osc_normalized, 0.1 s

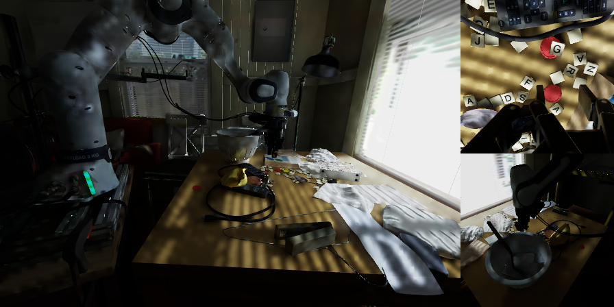R 680 -7 86, 1 1 -100, 13 99 1, 42. Camera 182 -676 324, 38 88 -28, 92 -40 2

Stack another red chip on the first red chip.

[0.013, 0.002, -0.034, 0.004, 0.000, -0.009, 0.05]
